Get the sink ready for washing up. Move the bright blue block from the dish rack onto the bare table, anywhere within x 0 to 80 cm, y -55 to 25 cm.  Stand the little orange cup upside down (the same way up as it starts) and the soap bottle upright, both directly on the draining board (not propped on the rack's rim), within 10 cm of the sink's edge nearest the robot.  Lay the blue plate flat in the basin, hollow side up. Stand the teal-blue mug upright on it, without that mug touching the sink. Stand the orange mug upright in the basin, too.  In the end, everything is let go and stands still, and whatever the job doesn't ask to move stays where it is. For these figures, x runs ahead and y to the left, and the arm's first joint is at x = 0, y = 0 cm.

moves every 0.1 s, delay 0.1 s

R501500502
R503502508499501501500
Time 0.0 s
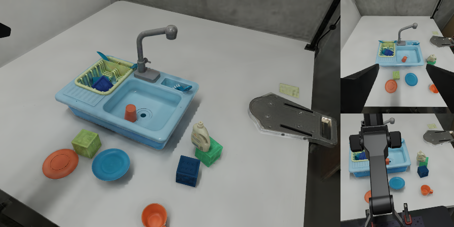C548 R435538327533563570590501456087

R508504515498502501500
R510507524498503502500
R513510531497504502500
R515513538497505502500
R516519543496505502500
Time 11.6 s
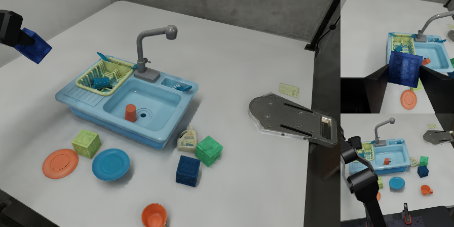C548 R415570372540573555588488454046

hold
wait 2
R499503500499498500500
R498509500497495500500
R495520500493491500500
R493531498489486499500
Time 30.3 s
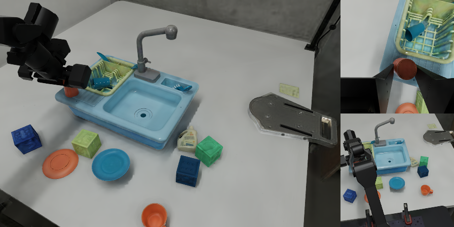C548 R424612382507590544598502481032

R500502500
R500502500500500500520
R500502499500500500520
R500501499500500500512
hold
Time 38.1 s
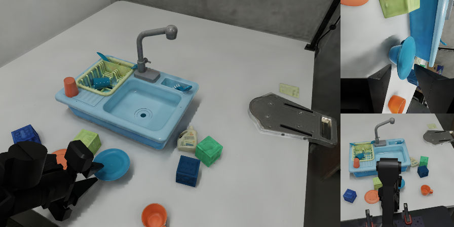C548 R456630320555559559541419542041

hold
R500500500500500500495
R500500501500500500495
R500501500500500500490
R500500500500500500490
R500500500500500500490
R500500500500500500490
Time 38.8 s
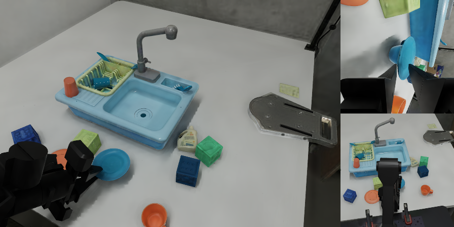C548 R456630320555559559542419542023

R500500499500500500490
R499500500500500500495
R500500500500500500493
R500500500500500500496
hold
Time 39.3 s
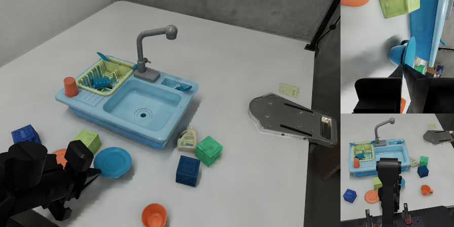C548 R456630320555559559541419542002

hold
hold
R500478501500500500505
R501455501
R509454514
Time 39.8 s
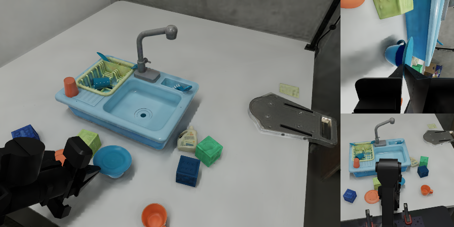C548 R456621320555559559542419542001

R517463527
R521466535501500499500
R521467534
R513481520
R504492507
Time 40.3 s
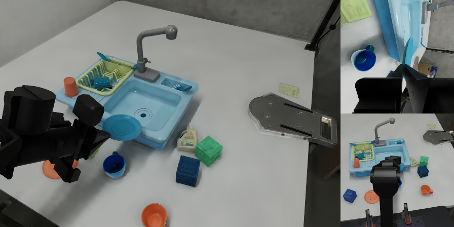C548 R464606334555559560541419542001

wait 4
R501500502
R504502506499499500500
R508503512498498501500
R511503519497496502500
R514503524496495502500
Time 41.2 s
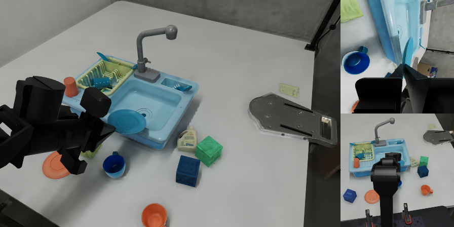C548 R467607338553561560541421545001

R517505527495495502500
R518506529494494503500
R518507531494494504500
R518507531494493504500
R518507529494493503500
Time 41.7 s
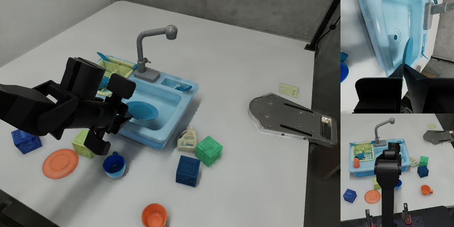C548 R476611353543569558540428556001

R517508527494493504500
R516507525494493504500
R515507522495493504500
R512506520496494504500
R510507516496495504500
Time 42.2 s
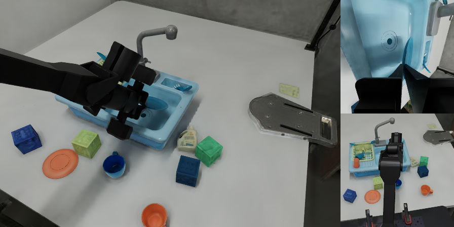C548 R483614364532577556538436567001

R508505512497495503500
R506504509497495502500
R505503507498497502500
R502501505
hold
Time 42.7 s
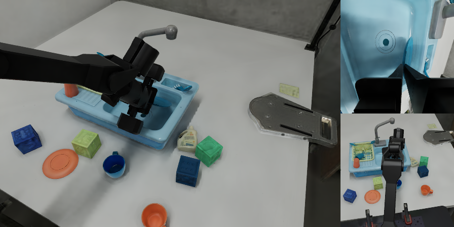C548 R486617369524581554536441572001

hold
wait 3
R498501499
R498502498501499500500
R497503497
R498503497501500499500
